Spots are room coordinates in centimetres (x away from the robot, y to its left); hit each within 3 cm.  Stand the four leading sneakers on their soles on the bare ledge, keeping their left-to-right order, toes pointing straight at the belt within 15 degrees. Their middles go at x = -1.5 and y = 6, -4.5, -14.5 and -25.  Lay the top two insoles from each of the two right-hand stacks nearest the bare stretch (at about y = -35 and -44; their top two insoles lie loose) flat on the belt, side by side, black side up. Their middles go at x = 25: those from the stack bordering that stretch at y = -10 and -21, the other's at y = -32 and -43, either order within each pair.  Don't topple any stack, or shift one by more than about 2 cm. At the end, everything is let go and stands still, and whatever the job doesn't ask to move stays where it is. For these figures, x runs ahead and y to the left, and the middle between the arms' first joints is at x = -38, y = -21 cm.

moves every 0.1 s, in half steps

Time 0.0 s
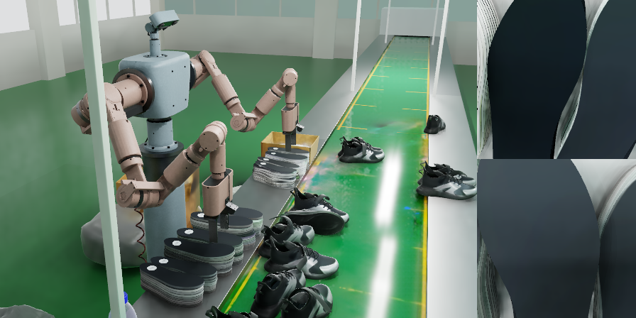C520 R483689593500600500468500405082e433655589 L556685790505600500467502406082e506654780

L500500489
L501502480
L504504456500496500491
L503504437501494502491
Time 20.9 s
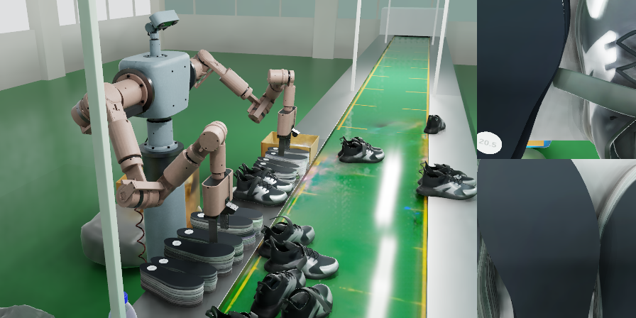C520 R483689593500600500468500405082e433655589 L547683769495600502466500406081e530638822

L503498503
hold
hold
R507500508500494500500
R514500514502488499500
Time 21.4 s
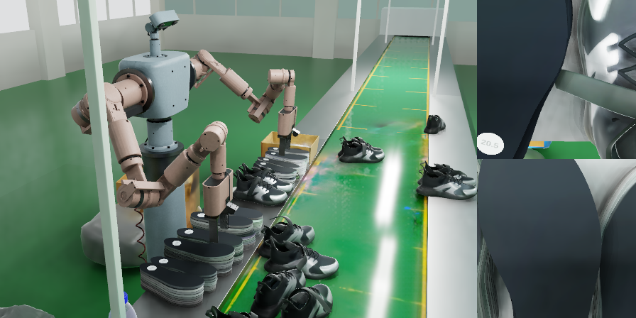C520 R483690593500600500470500405082e434654589 L547683769495600502466500406081e530638822

R532502531504476501489
R548502545504466501489e527472499
R563500563506454500482e540462505
R571500568509444501485
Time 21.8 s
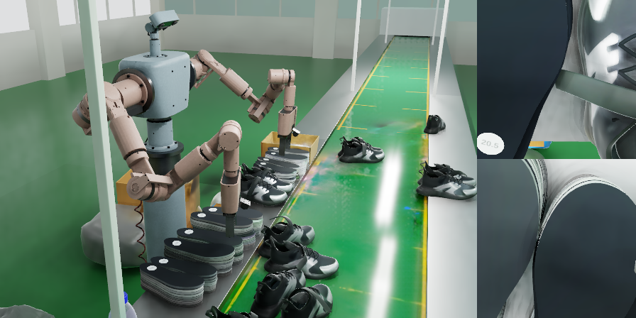C520 R494691603499600504499504400063e440650591 L547683769495600502466500406081e530638822

R571500568509446501482
R568498567508450499487
R553500553506462500489
R540500541504472501493
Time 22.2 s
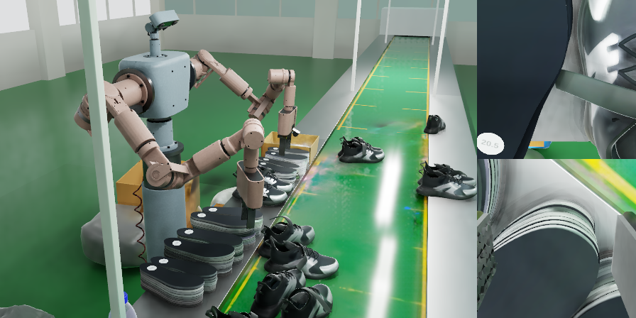C520 R506691615496600509532510406045e450642597 L547683769495600502466500406081e530638822

R543500542504470501500
R549500548504466501500
R563500563506456500500
R570502573509448501500
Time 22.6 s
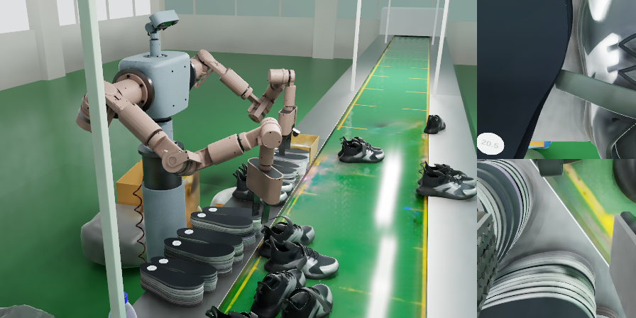C520 R517692626492599512559514421044e459634605 L547683769495600502466500406081e530638822

R564502566507454502500
R556498556506462500500
R538496540504474501500
R525496527502484499500
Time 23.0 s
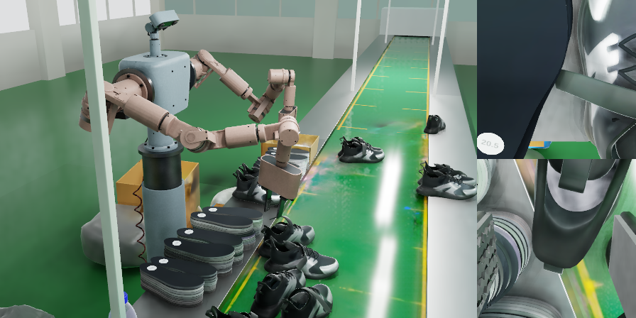C520 R528693636489598514577517439044e468621617 L547683769495600502466500406081e530638822

R513496512500492500500
R503498503
hold
hold
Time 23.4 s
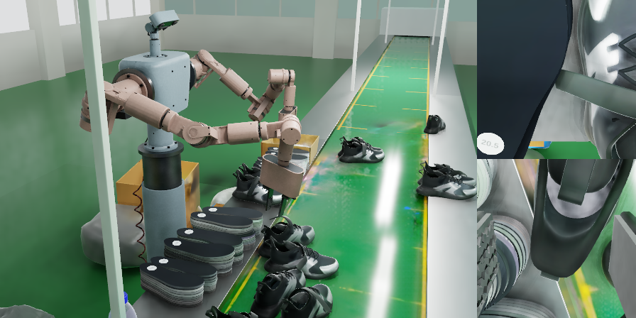C520 R528692637488598513578517440044e469619619 L547683769495600502466500406081e530638822

hold
R498508501
R492518503500498500500
R481540507503494501492
R474558509503492501492
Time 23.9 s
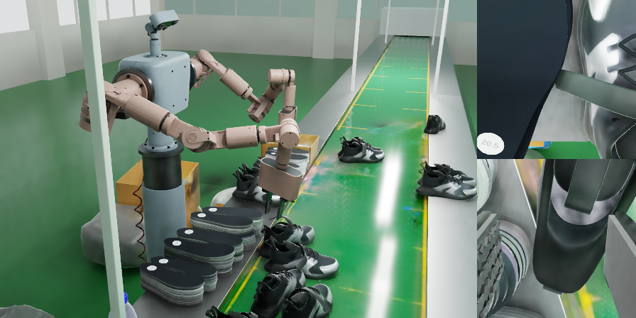C520 R526697639488598513580517443038e467623619 L547683769495600502466500406081e530638822

R474564509503494501493
R476564511503494501495
R486560509
R493558511
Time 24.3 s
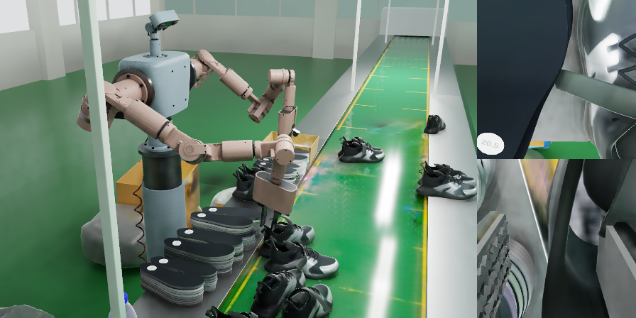C520 R523710640487598515582519445034e464631618 L547683769495600502466500406081e530638822

R496542508
R498528507
R499514503500500500467
R498504501500500500467
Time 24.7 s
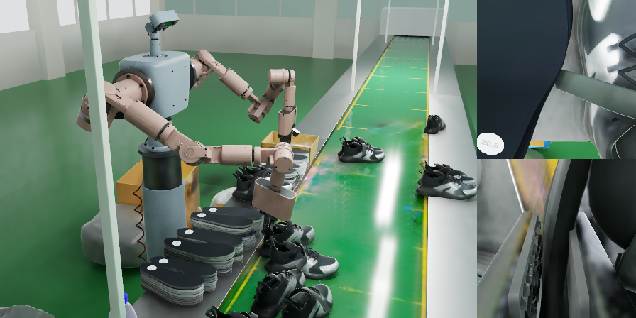C520 R522715641487598514582519445009e464633620 L547683769495600502466500406081e530638822

R498500501500500500491
R500500500500500500492
R500502500500500500492
R500500500500500500492
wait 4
R506492500
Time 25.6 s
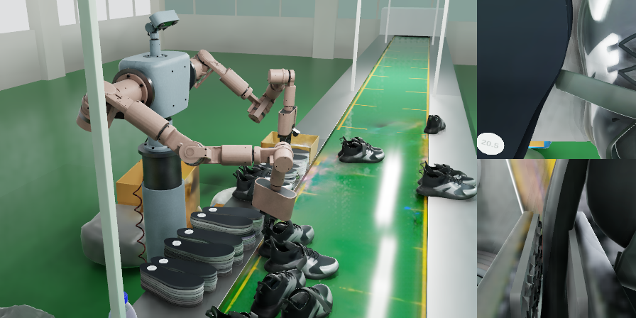C520 R523715641487598514582519445009e464632620 L547683769495600502466500406081e530638822

R513482502
R530462502499504498492
R545444501499508498492
R548442509501508496492
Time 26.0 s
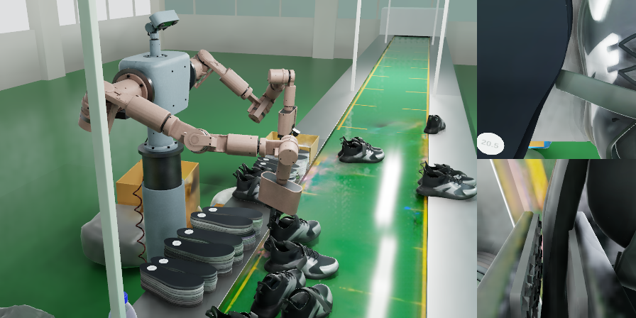C520 R529708641488598514579518442009e468622623 L547683769495600502466500406081e530638822

R542450517500506494492
R532468529499516496492
R520480538499524498492e505492520
R520488569501536497492e499514528
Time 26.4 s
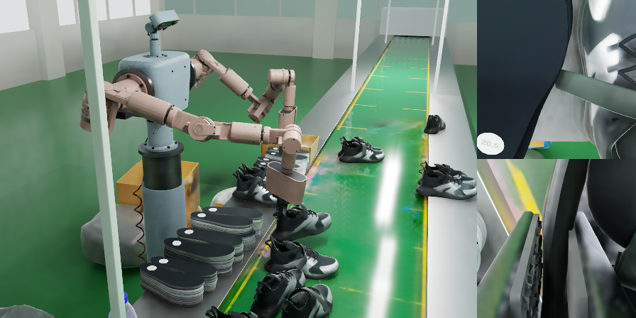C520 R535702647493599515569516429009e471615629 L547683769495600502466500406081e530638822

R519498595502546499492
R511500615503548501492
R502500618501552504492
R486500622501544502492
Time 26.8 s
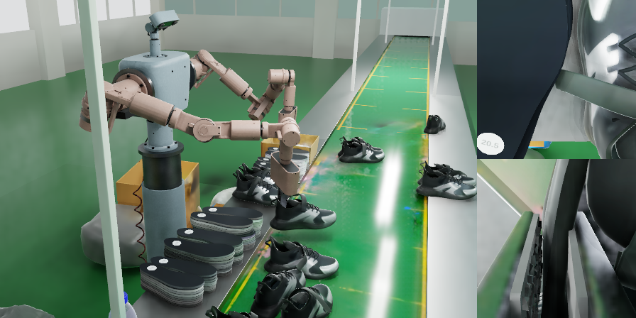C520 R537701670498598518536517408009e470620638 L547683769495600502466500406081e530638822

R473500620501534502492
R455504612499528503492
R446502611499528503492
R439502609500526500492
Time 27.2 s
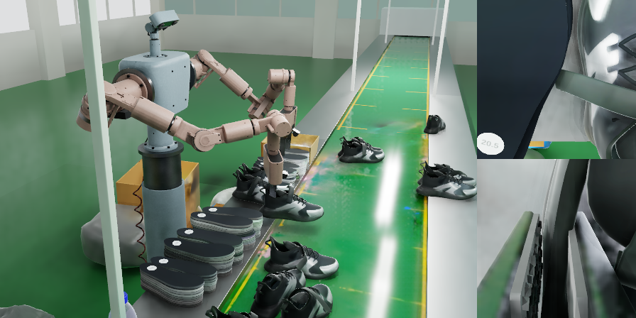C520 R528701693501598518512517402009e465631647 L547683769495600502466500406081e530638822

R436502608500528500492
R426504596500520500492
R417504589500514500492
R411504572502506499492e474538505
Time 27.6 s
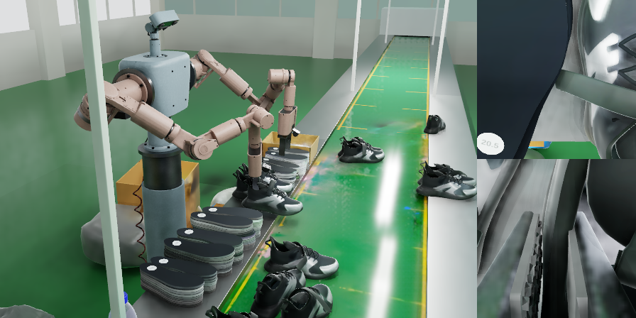C520 R512702713504598517496517402009e458641655 L547683769495600502466500406081e530638822

R402506558
R419508542
R436510534e484522502
R459518521e494512494
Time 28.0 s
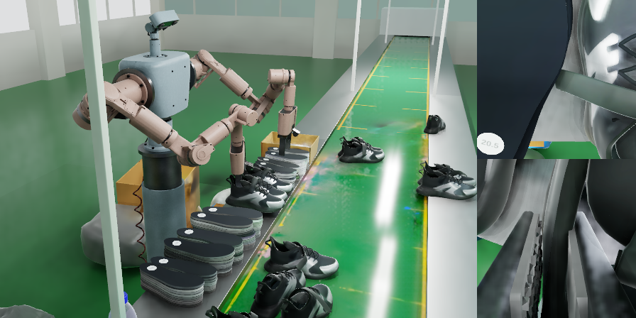C520 R496703721504598518497518402009e454648655 L547683769495600502466500406081e530638822

R474526511
R485526505
R491524503
R496514501
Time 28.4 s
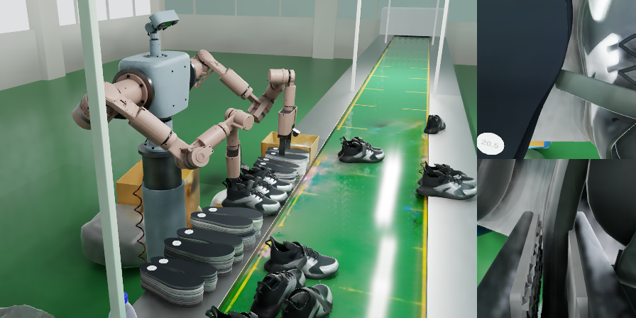C520 R493708723504598518498518402009e452650654 L547683769495600502466500406081e530638822

R498504501e506494494
Re508492493
hold
hold
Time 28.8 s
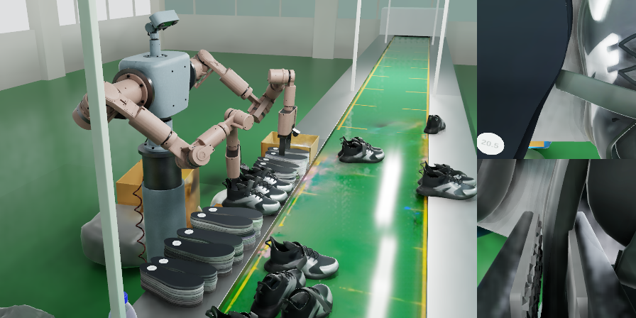C520 R493708723504598518498518402009e453649654 L547683769495600502466500406081e530638822

hold
R500500500500500500517
R502500499500500500517
R500500500500500500507
hold
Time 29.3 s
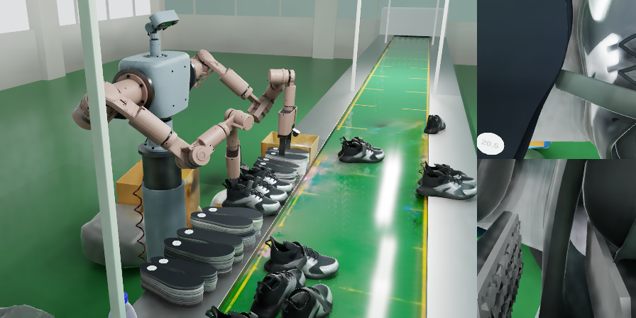C520 R493708723504598518498518402024e453649653 L547683769495600502466500406081e530638822

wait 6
R499490498
R501480496
R499454492
R498434488
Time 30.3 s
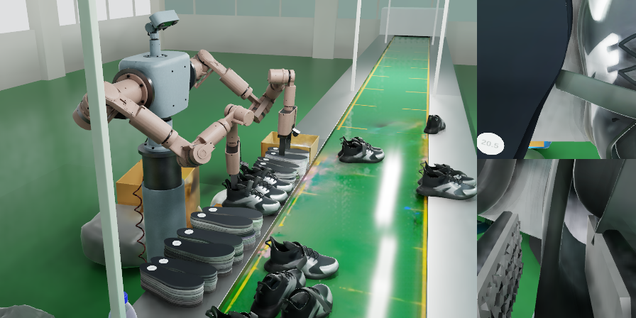C520 R493702721504598518498518402024e455647653 L547683769495600502466500406081e530638822

R507426489e532456489
R513424489e536446489
R507442461496500495505
R495464438494502494505
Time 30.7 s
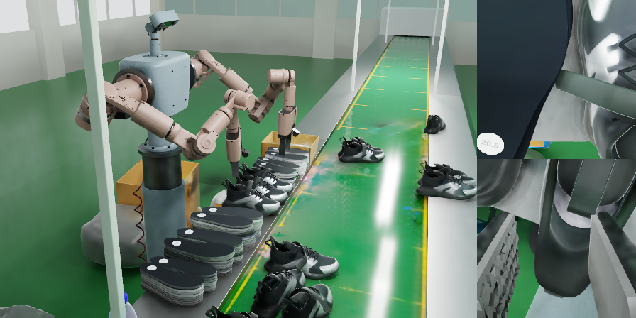C520 R494688716505598516498517401028e459641648 L547683769495600502466500406081e530638822

R483488411490504491511
R475500394490506489509
R470506385488506489511
R469506384488506489509e490514406
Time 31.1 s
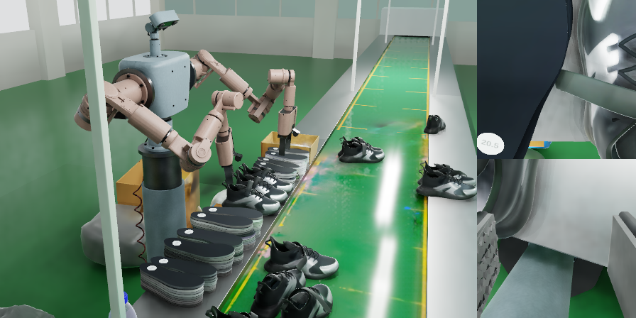C520 R488688695513599509494510401044e458645634 L547683769495600502466500406081e530638822

R470504385489506487511e487508405
R470504381487506488508
R473508395488506489511
R475510407490506489508
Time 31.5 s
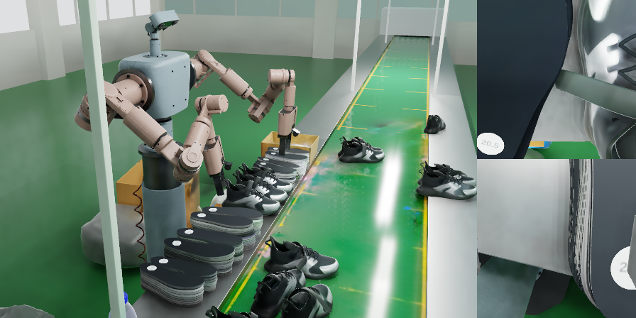C520 R481689674521598501489503401060e456642614 L547683769495600502466500406081e530638822

R482520426494502494500e539308354
R490528429493496498500
R500526458
R502520476
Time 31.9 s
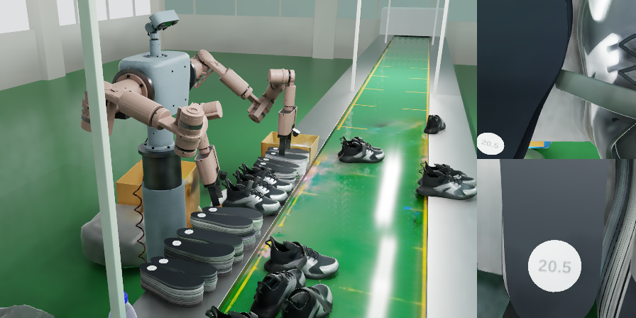C520 R479694663523597498490500401061e460617595 L547683769495600502466500406081e530638822

R499512492
R499504498
hold
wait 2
R507508502
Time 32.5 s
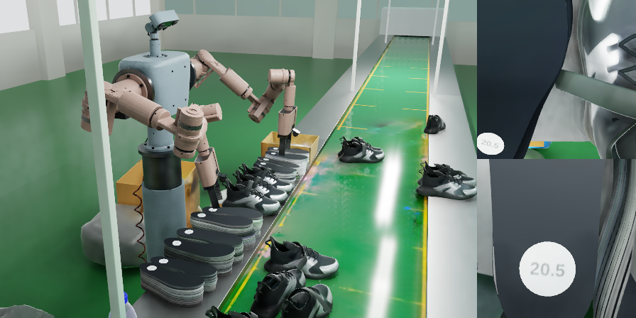C520 R479696662523597498490500401061e459618594 L547683769495600502466500406081e530638822

R514516504
R517522505
R517528505
R510526503e503496503
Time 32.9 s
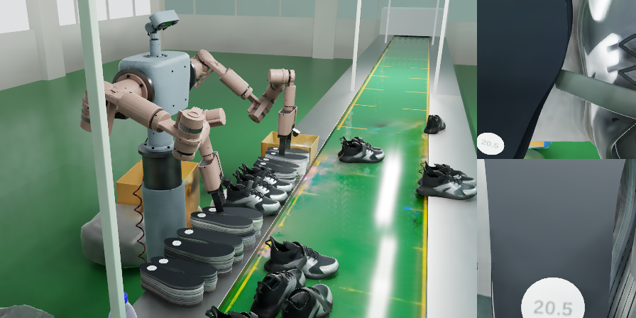C520 R482701663523597498490500401061e459619595 L547683769495600502466500406081e530638822

R501522502e505490502
R500510500
hold
hold
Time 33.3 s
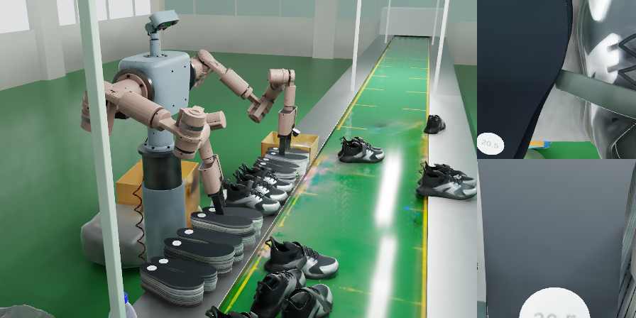C520 R482703663523597498490500401061e459618595 L547683769495600502466500406081e530638822

hold
R500498500500500500495
R500500500500500500495
R500500500500500500493
R500500500500500500493
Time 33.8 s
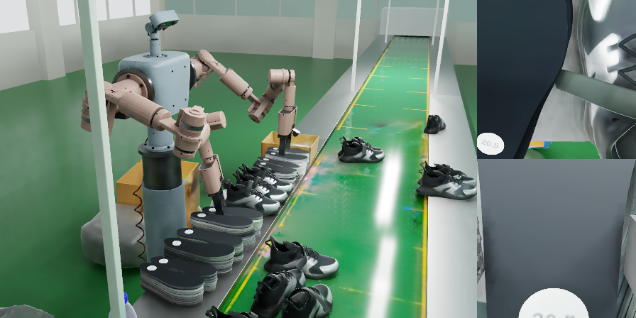C520 R482703663523597498490500401055e459618595 L547683769495600502466500406081e530638822

R500500500500500500493
R500500500500500500495
R500500500500500500495
R500500500500500500506
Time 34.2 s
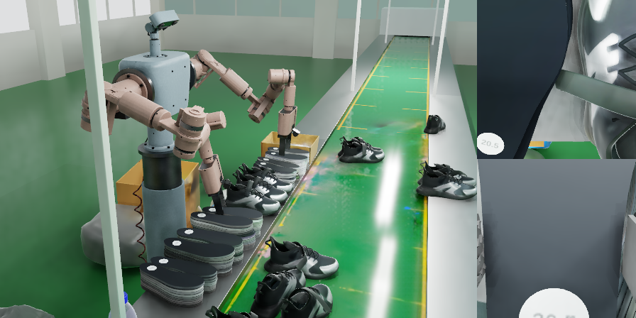C520 R482703663523597498490500401054e459618595 L547683769495600502466500406081e530638822

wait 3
R502488499
R502476499
R520464495
R535458492
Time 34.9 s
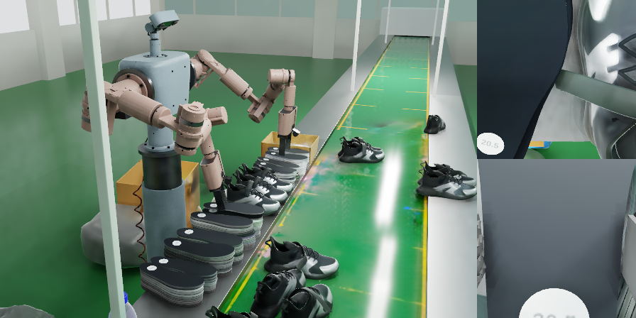C520 R484697663523597498491500400054e460615595 L547683769495600502466500406081e530638822

R570470488
R596486485501502497500e502478495
R615492482502504495500
R621494482
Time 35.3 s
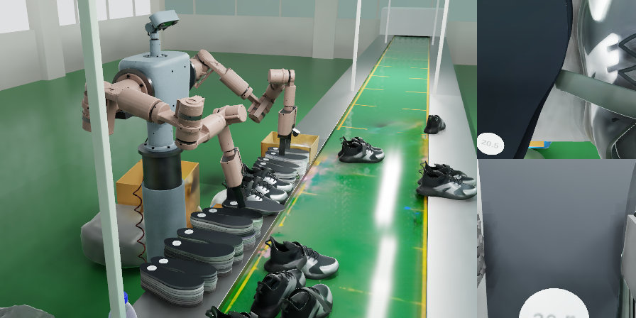C520 R505694659525597498490500400054e461611595 L547683769495600502466500406081e530638822

R623498492502502495500
R625500500506502494500e512520534
R622506510506502494500e517528547
R620512515506502494500
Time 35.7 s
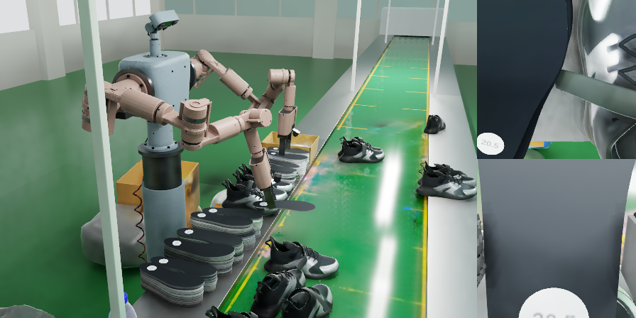C520 R532695659530595501490504401054e464614603 L547683769495600502466500406081e530638822

R609536533504500494500
R598558537504502494500
R570584554504500494500
R549598559504502494500
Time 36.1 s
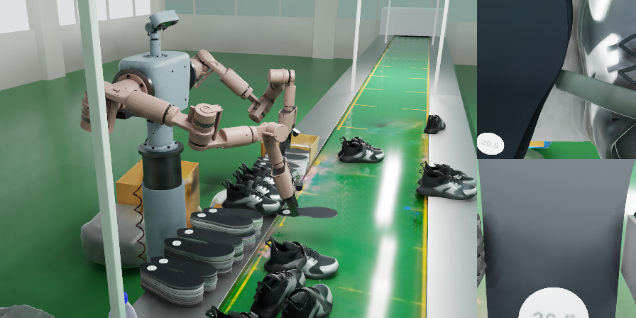C520 R551708667535594504490507401053e467620620 L547683769495600502466500406081e530638822

R531594552
R522580545503500497500
R513562529e492532562
R506550517
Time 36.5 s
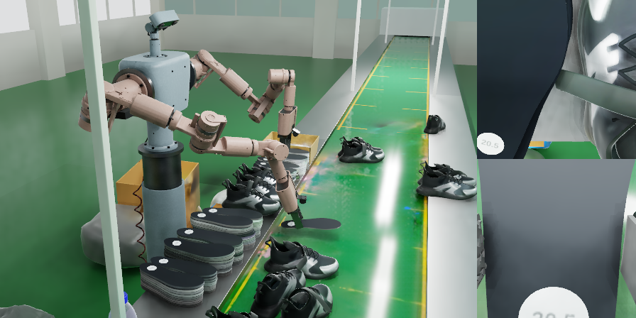C520 R556723674537593505491509401053e467627634 L547683769495600502466500406081e530638822

R499542509
R498532507
R499518503
R499506503
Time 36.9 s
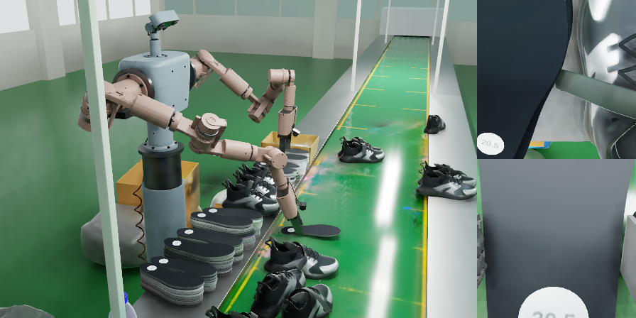C520 R556728674537593505490509401053e466629639 L547683769495600502466500406081e530638822

hold
hold
hold
hold
R500500500500500500514
